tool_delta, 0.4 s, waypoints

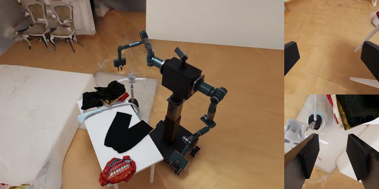R -287 1527 1990, -6 100 -2, -89 -6 -45, 35. L 269 1660 724, -52 66 -55, -72 0 69, 80. Base. Head -28 49. Camera 1845, 0 71 71, 100 0 0

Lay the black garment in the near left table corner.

R500500500500500500499 L500500500 B517511510
